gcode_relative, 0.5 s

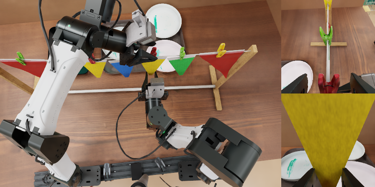R 339 -58 195, 100 0 2, 0 -100 -1, 28. L 347 -53 349, 0 -86 -51, -100 0 0, 47. Camera 50 -6 853, 32 -2 -95, -5 -100 0

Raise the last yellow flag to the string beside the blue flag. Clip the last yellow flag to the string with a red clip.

T1 G91 G1 X-19.8 Y-0.5 Z-0.1 A0.5 B0.0 C-0.1 S53.5
T2 G91 G1 X-3.8 Y11.4 Z41.4 A-0.5 B-0.2 C0.0 S47.5
